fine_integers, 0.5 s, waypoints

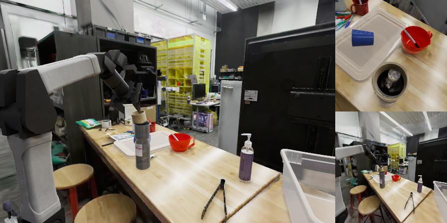R 398 78 303, 76 15 -63, 27 -96 10, 74. Camera -112 -424 446, 83 52 -20, 53 -85 0
39806,7842,30338,-27698,-4449,-13431,7356

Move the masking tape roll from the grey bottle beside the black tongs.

47491,9641,26370,-27533,-4460,-13717,7356
